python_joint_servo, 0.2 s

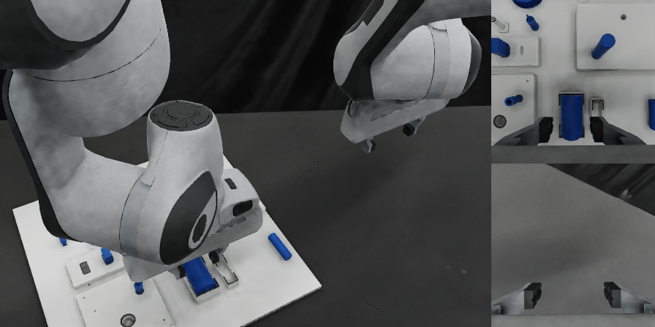R joints 7 19 -8 -132 6 151 17, 529 -266 105, 0 0 -100, 39 -92 0, 75. L joints -34 12 5 -159 -5 170 -2, 336 73 57, 1 0 -100, 39 -92 0, 44. Camera -123 48 706, 71 -7 -70, -10 -99 0
right.servo_j([0.126, 0.336, -0.144, -2.299, 0.096, 2.634, 0.289])
right.gripper.move(0.075)
left.servo_j([-0.596, 0.204, 0.090, -2.768, -0.084, 2.975, -0.039])
left.gripper.move(0.044)

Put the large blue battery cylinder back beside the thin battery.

right.gripper.move(0.078)
left.servo_j([-0.591, 0.209, 0.086, -2.765, -0.089, 2.975, -0.034])
